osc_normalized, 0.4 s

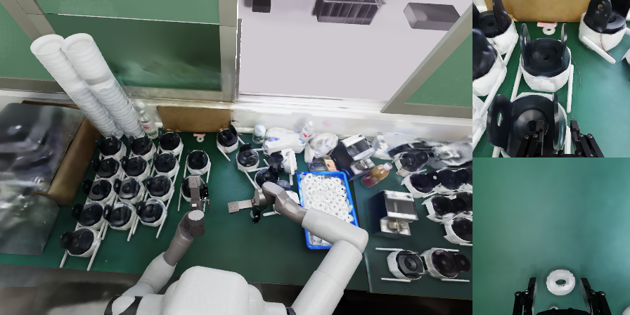R 398 -129 28, -2 11 -99, 98 18 0, 58. L 488 136 108, 80 9 -59, 12 -99 1, 35. Camera 79 -39 1172, 48 1 -88, 6 -100 2

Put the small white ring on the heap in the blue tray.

[0.007, -0.005, -0.016, 0.000, 0.000, 0.000, -0.66, 0.000, 0.000, 0.000, 0.000, 0.000, 0.000, -0.04]
